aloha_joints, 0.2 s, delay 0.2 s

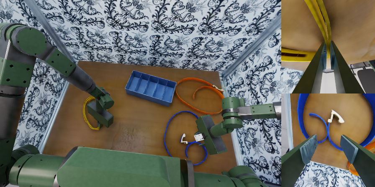R joints 47 64 -46 -136 113 49 -25, 186 -325 123, -4 -2 -100, 95 31 -4, 50. L joints 150 -103 -113 -113 -155 34 -19, 221 228 26, -35 17 -92, -50 -86 3, 7. Camera 65 -34 829, 44 4 -90, 10 -99 0
[2.614, -1.798, -1.969, -1.966, -2.713, 0.589, -0.325, 0.08, 0.822, 1.121, -0.811, -2.382, 1.972, 0.861, -0.429, 0.59]

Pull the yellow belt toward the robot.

[2.549, -1.907, -1.962, -2.209, -2.804, 0.358, -0.415, 0.00, 0.814, 1.133, -0.811, -2.386, 1.972, 0.857, -0.416, 0.58]
